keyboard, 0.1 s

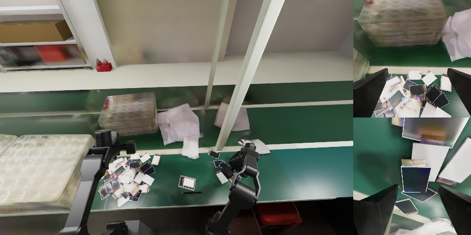R 305 842 395, -24 93 27, -75 0 -67, 58. L -301 602 403, -7 65 76, 100 2 7, 86. Camera 881, -1 71 70, 100 2 0

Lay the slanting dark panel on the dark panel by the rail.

R> d1 f4 w1
